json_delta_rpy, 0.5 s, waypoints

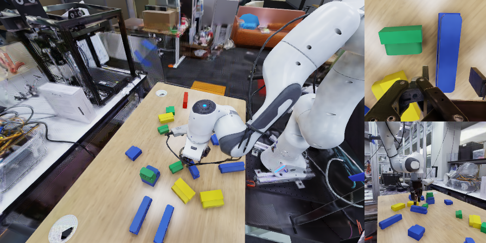R 437 144 72, 0 0 -100, -83 -56 0, 58. Camera 452 489 696, 10 -69 -72, -98 -18 4

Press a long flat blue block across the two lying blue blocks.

{"arm": {"position": {"x": -2.2, "y": 0.1, "z": -10.0}, "rotation": {"roll": -0.1, "pitch": 0.0, "yaw": -0.1}, "grip": 0.65}}
